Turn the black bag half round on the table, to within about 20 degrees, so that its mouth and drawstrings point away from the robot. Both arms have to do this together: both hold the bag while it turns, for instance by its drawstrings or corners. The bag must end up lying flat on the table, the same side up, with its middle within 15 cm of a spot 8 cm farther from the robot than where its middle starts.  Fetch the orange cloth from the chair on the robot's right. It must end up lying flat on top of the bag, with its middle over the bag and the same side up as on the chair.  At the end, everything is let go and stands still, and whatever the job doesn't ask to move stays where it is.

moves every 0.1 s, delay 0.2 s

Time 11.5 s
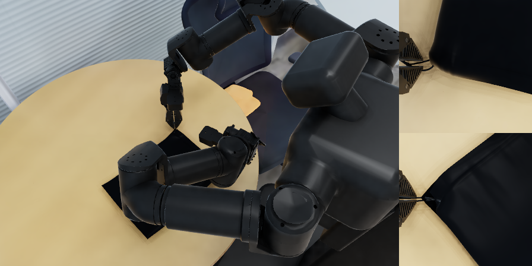C554 R478743436502599485401500489002e554637456 L527743385498600501551500586007e470650328

R497503505500495500499 L511504514500495500494
R497506503500496501499 L509507510500496500494
R498505503501498501518 L507506506499498500514
R498502502501499500518 L504503502499499500513
R500490504500502500529e506501506 L499492498500500500525
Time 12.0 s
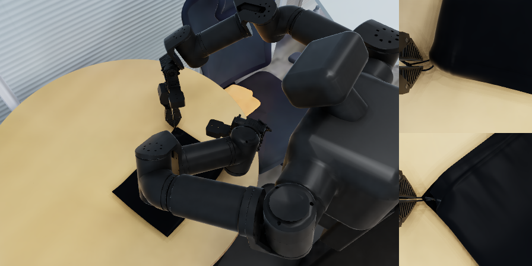C554 R477745439504599485403500477003e552641454 L533745395498600501540500591008e476656338

R504482506499504499520e511495512 L493483495501500501518
R509476510497508499519 L485477492503502502518
R513475514497510498511 L479477489504503503511
R520481520496513497507 L472484487504503504507e485471480
R523489520495515497500 L470492487504503505500e486471478
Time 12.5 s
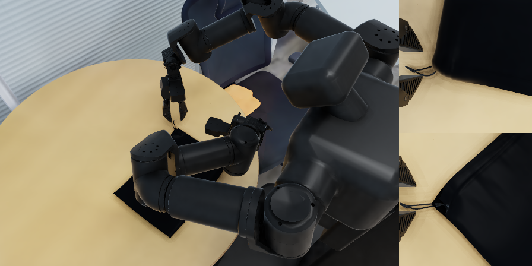C554 R480739443505599484401502484035e557639458 L530739393497600504542498591034e474652335

R529494519496516497500 L466496489505504506500
R530494515496515497500 L467497491505504505500
R532494511496515497500 L467497493504504504500
R533495510496516498500e539499519 L468497497504504504500
R535495505496516498500e543500518 L468497501504504505500
